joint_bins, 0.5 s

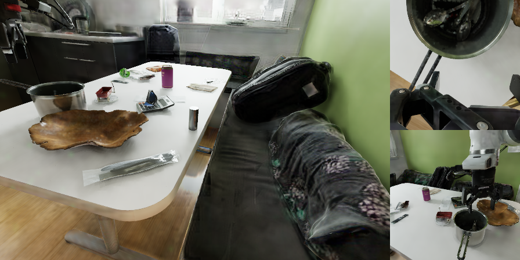R joints 7 7 30 -132 -3 137 -113, 402 314 200, -4 -1 -100, -48 -88 3, 88. Camera 260 -494 331, 70 53 -49, 63 -78 6

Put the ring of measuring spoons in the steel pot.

130 123 131 121 132 131 129 253
